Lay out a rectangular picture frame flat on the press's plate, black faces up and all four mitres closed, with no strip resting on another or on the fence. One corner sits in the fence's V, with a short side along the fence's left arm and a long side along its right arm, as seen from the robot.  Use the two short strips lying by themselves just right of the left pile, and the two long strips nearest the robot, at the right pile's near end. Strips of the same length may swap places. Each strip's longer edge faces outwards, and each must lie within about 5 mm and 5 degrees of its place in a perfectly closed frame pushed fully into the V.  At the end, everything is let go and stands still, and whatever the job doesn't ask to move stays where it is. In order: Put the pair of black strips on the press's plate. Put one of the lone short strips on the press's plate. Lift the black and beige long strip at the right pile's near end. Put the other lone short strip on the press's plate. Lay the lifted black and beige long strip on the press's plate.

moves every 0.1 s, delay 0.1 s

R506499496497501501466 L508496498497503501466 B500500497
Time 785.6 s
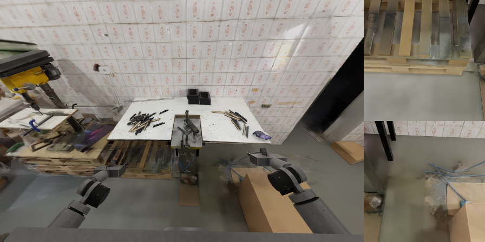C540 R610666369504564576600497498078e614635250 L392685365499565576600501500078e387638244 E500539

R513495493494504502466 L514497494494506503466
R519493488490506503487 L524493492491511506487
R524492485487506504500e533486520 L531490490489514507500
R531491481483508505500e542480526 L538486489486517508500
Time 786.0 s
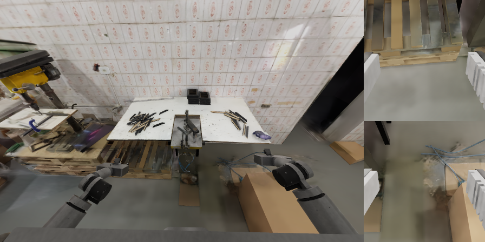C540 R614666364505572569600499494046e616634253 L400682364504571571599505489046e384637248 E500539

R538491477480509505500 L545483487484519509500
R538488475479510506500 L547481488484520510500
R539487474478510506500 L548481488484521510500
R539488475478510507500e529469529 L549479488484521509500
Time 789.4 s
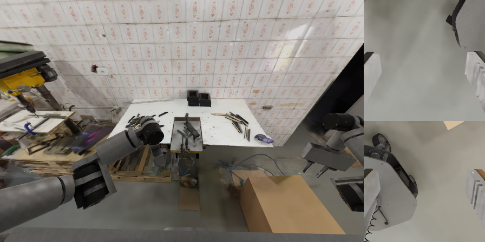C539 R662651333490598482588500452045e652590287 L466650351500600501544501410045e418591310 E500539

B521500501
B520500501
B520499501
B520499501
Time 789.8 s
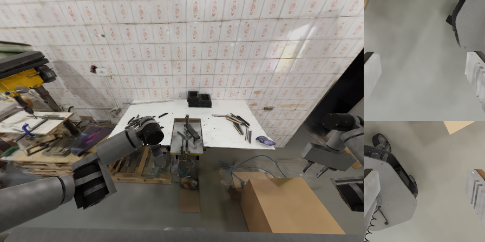C540 R660659328490598482588500452045e649598282 L464658346500600501544501410045e416599305 E500539

B520499501
B520499501
B520499501
B520499502
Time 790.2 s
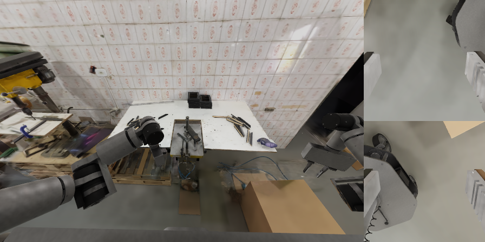C540 R661656329490598482588500452045e650595283 L465655346500600501545501410045e417596305 E500539

B521499502
B521499501
B521499501
B521499501
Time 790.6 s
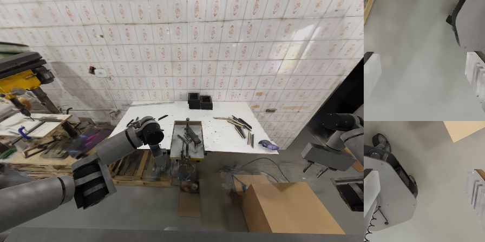C540 R659660325490598482587500451045e648599280 L463659345501600501543501410045e415600305 E500539

B520499501
B520499501
B520499501
B520499501
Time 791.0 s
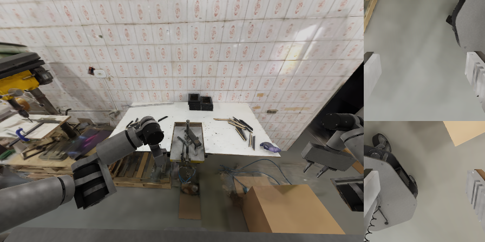C540 R661658330490598482588500452045e650598284 L465658348500600501544501410045e417598307 E500539

B520499501
B520499501
B520499501
B520499501
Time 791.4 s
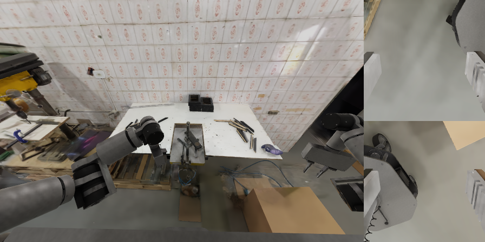C540 R657662329490598482588500452045e646601284 L461662348500600501544501410045e413602308 E500539

B521499501
B521499501
B521499501
B520499502
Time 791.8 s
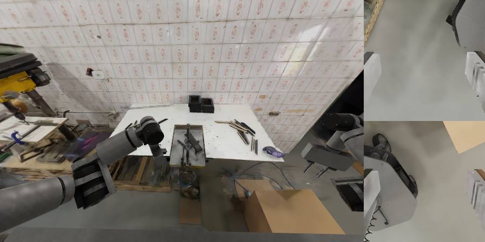C540 R656659327490598482588500452045e645598281 L460658346500600501544501410045e412599305 E500539

B520500501
B520500501
B520500501
B521500501
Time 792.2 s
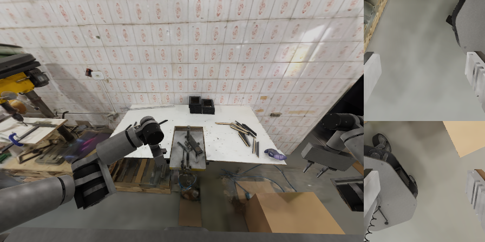C540 R658655327490598481588500453045e647595281 L461655343500600501545501411045e414595302 E500539

B521500501
B520500501
B520500501
B520500501
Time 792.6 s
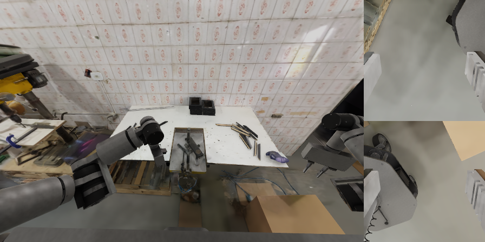C540 R660658328490598482588500452045e649597282 L464657347500600501544501410045e416598306 E500539

B520500501
B520500501
B521500502
B521500501
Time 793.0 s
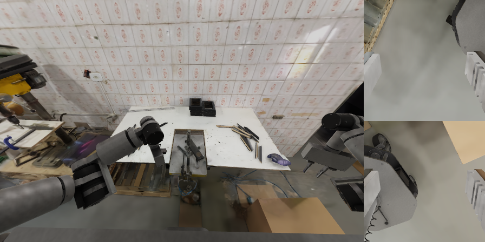C540 R658660332490598482588500452045e647599286 L462659350500600501544501410045e414600309 E500539

B521500501
B520500501
B520500501
B520500501
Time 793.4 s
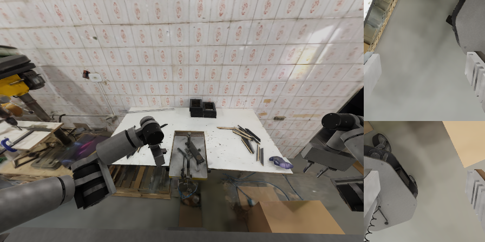C540 R656656328490598482588500452045e645595283 L460655347500600501544501410045e412596307 E500539

B520500501
B520500501
B520500501
B520500501
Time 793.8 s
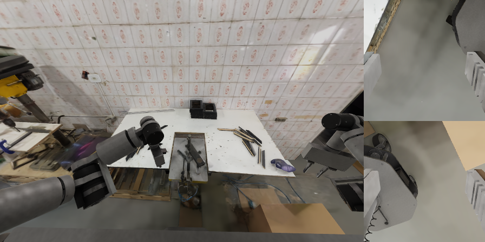C540 R660657328490598482588500452045e649597282 L464657347500600501544501410045e416598306 E500539

B520500501
B521500501
B521500501
B521501501
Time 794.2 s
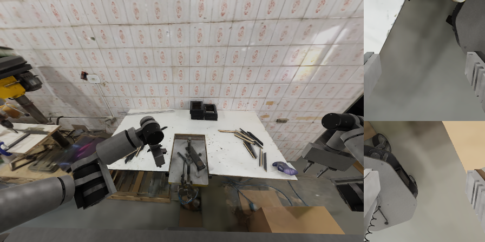C540 R660658329490598482588500452045e649597283 L464658347500600501545501410045e416598306 E500539

B520501501
B520501501
B520500501
B520500502
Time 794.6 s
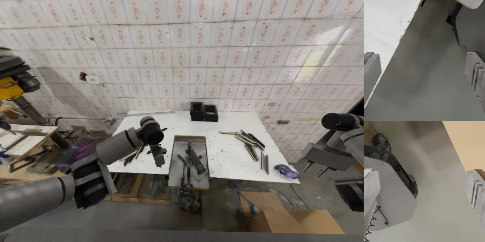C539 R660658333490598482588500452045e649597287 L464658351500600501544501410045e416598310 E500539

B520500502
B521500501
B521500501
B521501501
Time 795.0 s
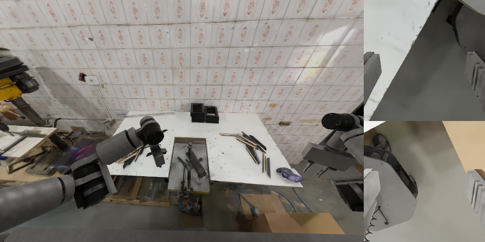C540 R662658330490598482588500452045e651597284 L466658347500600501545501410045e418598306 E500539

B520501501
B520501501
B520501501
B520500501
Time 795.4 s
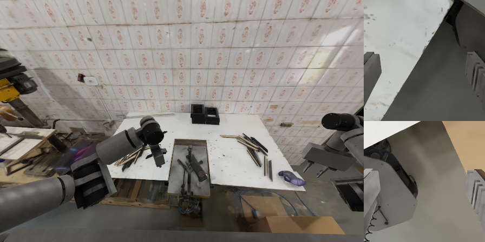C539 R658658331490598482588500452045e647598285 L462658350500600501544501410045e414599309 E500539

B520500501
B521500502
B521500501
B521501501
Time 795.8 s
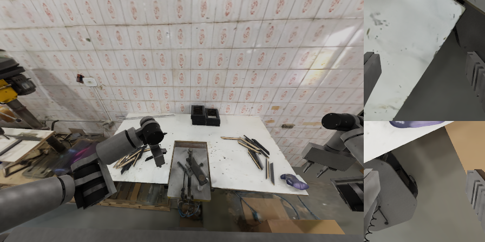C540 R659662326490598482588500452045e648601280 L463661344500600501544501410045e415602303 E500539

B520501501
B520501501
B520501501
B520500501
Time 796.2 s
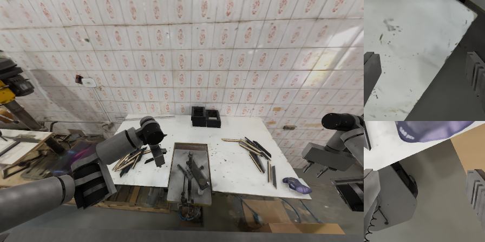C540 R660657328490598482588500452045e650597283 L464657346500600501545501410045e416598305 E500539

B520500501
B520500501
B521500501
B521501501
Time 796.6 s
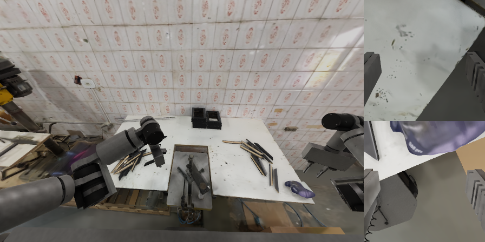C540 R659657325490598482588500452045e648597280 L463657344500600501544501410045e415598304 E500539

B521501501
B521501502
B520501502
B520500501
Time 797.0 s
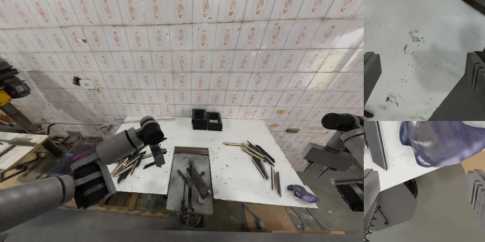C540 R659653329490598482588500452045e648593283 L463653347500600501544501410045e415594306 E500539

B520500501
B520500501
B520500501
B520501501
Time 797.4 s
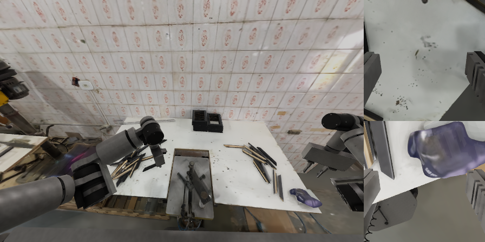C540 R660655329490598481588500453045e650595283 L464655345500600501545501411045e416595304 E500539

B520501501
B521501501
B521501501
B521500501
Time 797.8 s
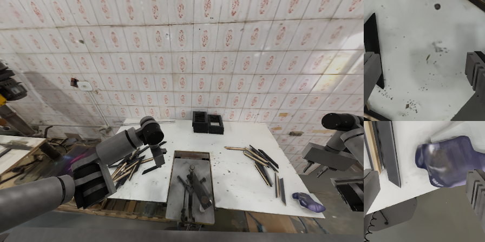C540 R662654329490598482588500452045e651593284 L466653348500600501544501410045e418594307 E500539

B520500501
B520500501
B520500501
B520501501
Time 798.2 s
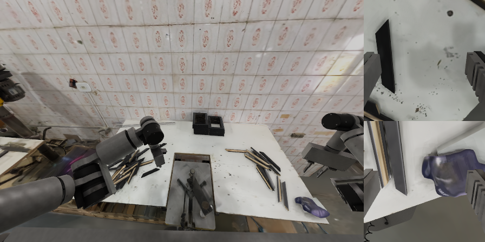C539 R660656328490598482587500450045e649595282 L464655349500600501543501410045e416596309 E500539

B520501501
B521501502
B521501501
B521500501
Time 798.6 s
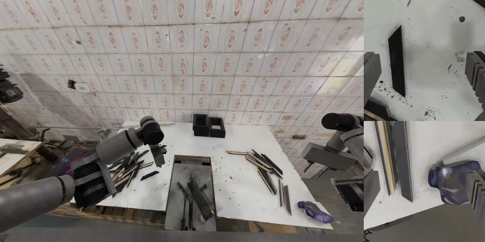C540 R661658327490598482588500452045e650597281 L465657345500600501544501410045e417598304 E500539

B521500501
B520500501
B520501501
B520501501
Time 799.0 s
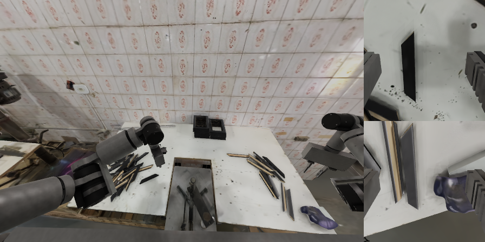C540 R666659326490598482587500451045e655599281 L470659347500600501543501410045e422599307 E500539

B520501501
B520501501
B515500501
B510500501
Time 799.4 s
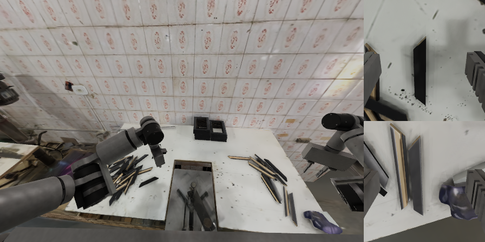C540 R666657329490598482588500452045e656596283 L470656348500600501544501410045e422597306 E500539

B506501501
hold
hold
hold
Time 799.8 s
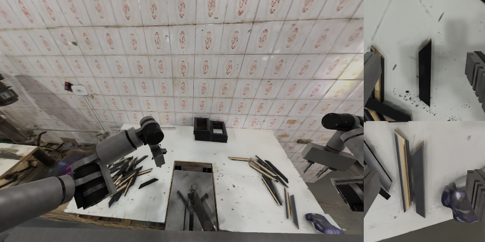C540 R660658329490598482588500452045e649598282 L464658346500600501544501410045e416599305 E500539

hold
R498507497501500499483 L495505498500500500493
R497514494503500499483 L490511495500501500493
R495523489505499498500 L483519490
R494528486506499497500 L479524487
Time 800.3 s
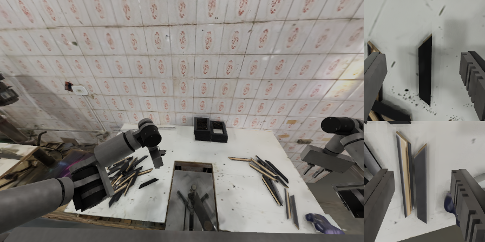C540 R658662327492599485588500453029e650602278 L461661344501600501544500410039e413602304 E500539

R493532483507499496500e512520460 L478526487e476519491
R493534483507499496500e511518458 L479524488e478517490
R495534484505498497500 L482524490
R495532488505499497500 L485525491
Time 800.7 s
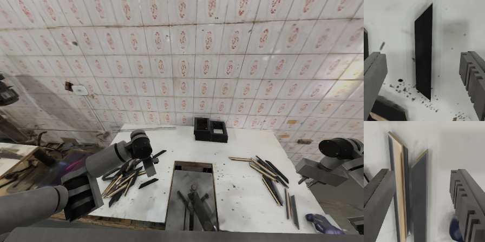C540 R655674322497600494589500454029e654611263 L452671340500600501544500410038e404610300 E500539

R497527492503500498500 L490525493
R500523496 L495524497499501500500
R500517499 L498518499e506509491
R500512499 L499512500e507509491
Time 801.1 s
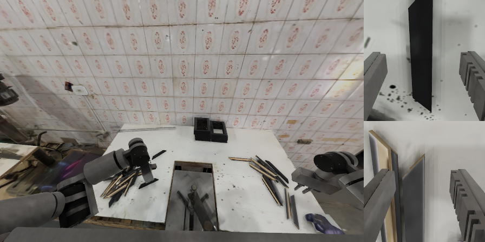C540 R655686319500600500589500454029e653616255 L448681337501600500543500410038e399615296 E500539

R500505500 L501506499
R500501500
hold
hold
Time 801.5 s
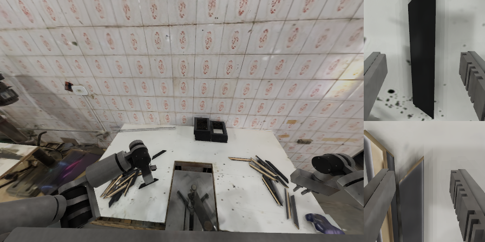C540 R655689318500600499589500454029e652617255 L448684337500600500543500410038e401618294 E500539

R501507499 L501503501
R502515498 L501506501
R501518498 L502509501
R501518498 L503511501501500500500
R501516499 L502512500
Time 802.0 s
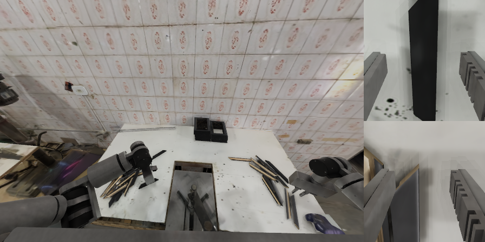C540 R655695318500600500589500454029e651618255 L448687338500600501543500410038e402618293 E500539

R500514500 L501512500
R502509498 L501510500
R504504497 L501509500
R506501496 L500509500
